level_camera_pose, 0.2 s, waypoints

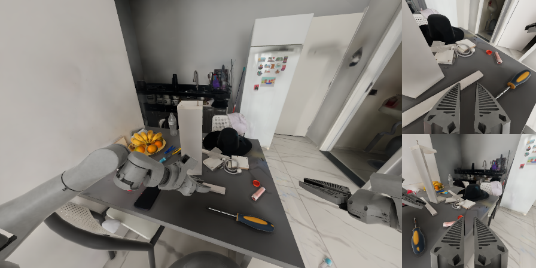R 412 377 311, -40 40 82, 90 0 43, 26. L 18 464 371, 58 71 41, 63 -7 -77, 44. Base. Camera 524, 0 46 89, 100 0 0
R603594328460540582590500543026 L505616343558571541563493423044 B500500500

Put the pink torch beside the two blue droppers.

R603594328460540582590500543027 L514613339561568540560494420046
